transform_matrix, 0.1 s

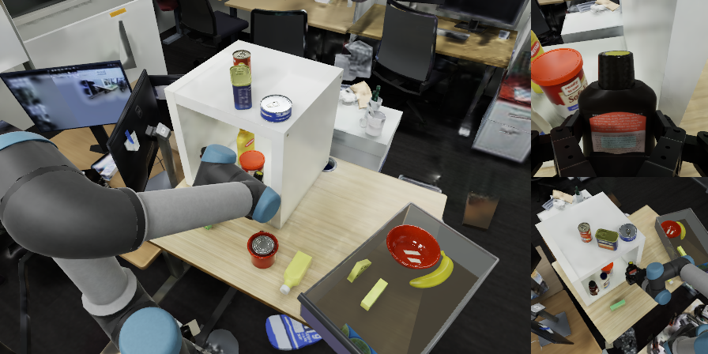R 496 33 172, 83 -11 -55, -18 -98 -9, 65. Camera -135 -339 975, 62 32 -71, 46 -89 0
matrix: 0.525 -0.184 0.831 0.496 -0.172 -0.979 -0.108 0.033 0.834 -0.086 -0.545 0.172; gripper: 0.065

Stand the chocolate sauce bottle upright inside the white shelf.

matrix: 0.419 -0.147 0.896 0.515 -0.128 -0.987 -0.101 0.045 0.899 -0.073 -0.432 0.165; gripper: 0.025
